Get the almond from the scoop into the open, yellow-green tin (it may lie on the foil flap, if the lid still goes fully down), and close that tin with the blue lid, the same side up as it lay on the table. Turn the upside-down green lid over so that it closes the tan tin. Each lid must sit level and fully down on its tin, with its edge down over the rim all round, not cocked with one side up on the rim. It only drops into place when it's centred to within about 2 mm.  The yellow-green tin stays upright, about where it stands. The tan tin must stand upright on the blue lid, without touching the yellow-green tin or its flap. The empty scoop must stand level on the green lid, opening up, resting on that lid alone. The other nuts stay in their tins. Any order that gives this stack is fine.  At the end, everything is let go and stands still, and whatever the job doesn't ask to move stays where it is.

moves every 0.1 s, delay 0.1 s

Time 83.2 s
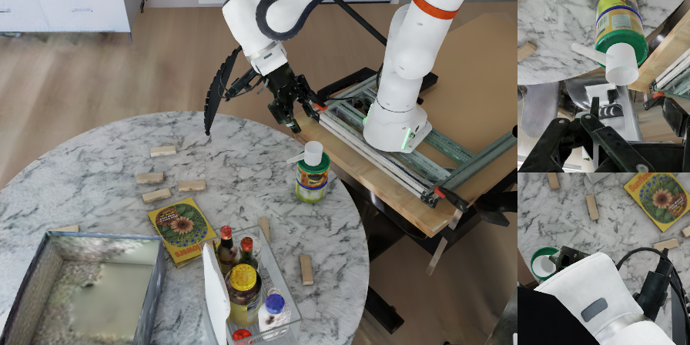C547 R530696476549582470553500585070e600583515

hold
hold
hold
hold
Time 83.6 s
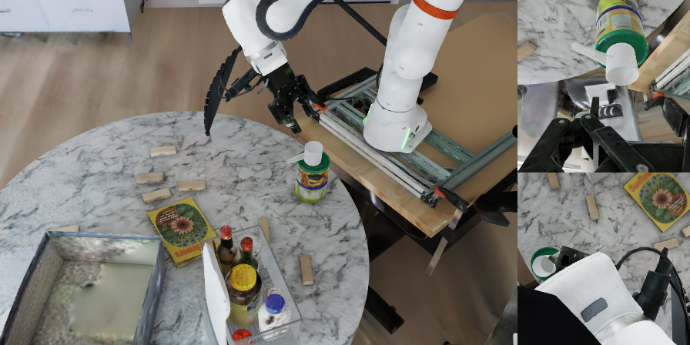C547 R530696476549582470552500585070e600583515

hold
hold
hold
hold
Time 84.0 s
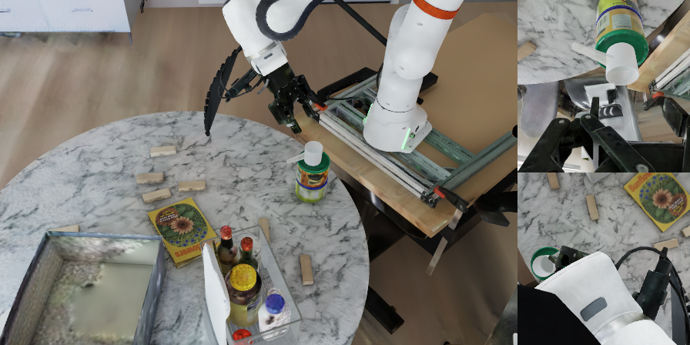C547 R530696476549582470552500585070e600583514

hold
hold
hold
hold
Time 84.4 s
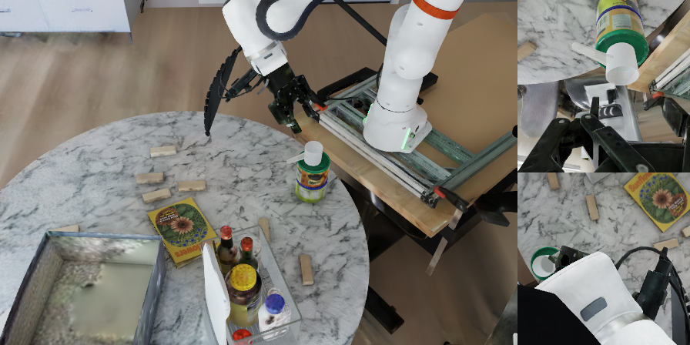C547 R530696476549582470552500585070e600583514

done
